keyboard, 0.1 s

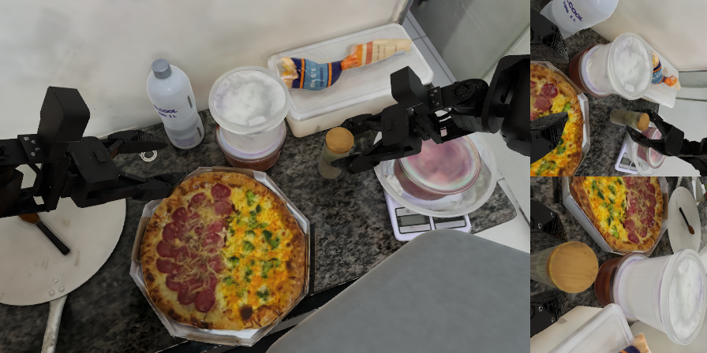R 139 650 352, -73 68 7, 10 0 99, 53. L -150 536 273, 65 62 44, 56 -1 -83, 62. Camera 754, 0 91 41, 100 0 0

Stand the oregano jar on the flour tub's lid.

R> r6 x7 L> x1
